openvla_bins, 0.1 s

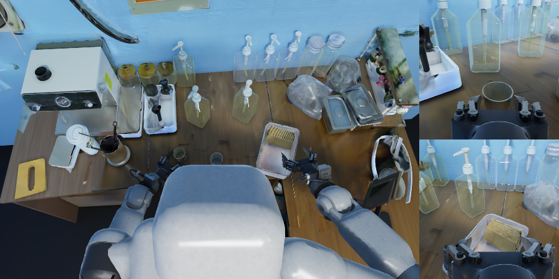R 328 46 1150, -19 -47 86, 97 -23 8, 89. L -136 67 1319, 48 -58 65, 86 46 -22, 60. Camera 1276, -2 -40 -91

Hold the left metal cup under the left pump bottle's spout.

128 128 128 128 128 128 255 128 128 128 128 128 128 50
